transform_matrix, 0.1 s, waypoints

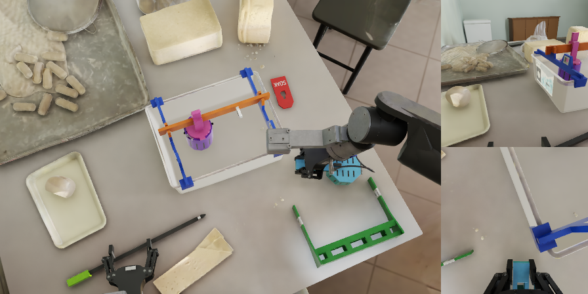R 371 -237 59, 14 27 -95, 91 -41 2, 22. L 341 162 49, 92 -23 -31, -24 -97 0, 70. Camera 181 27 968, 30 -12 -94, -38 -93 0
right matrix: 0.384 0.912 0.142 0.371 0.872 -0.409 0.268 -0.237 0.302 0.021 -0.953 0.059; gripper: 0.022
left matrix: 0.299 -0.238 0.924 0.341 -0.073 -0.971 -0.227 0.162 0.951 0.001 -0.308 0.049; gripper: 0.070

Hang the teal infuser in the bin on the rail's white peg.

right matrix: 0.434 0.880 0.190 0.368 0.830 -0.473 0.295 -0.238 0.350 0.030 -0.936 0.063; gripper: 0.000
left matrix: 0.305 -0.236 0.923 0.341 -0.067 -0.972 -0.226 0.163 0.950 0.007 -0.312 0.049
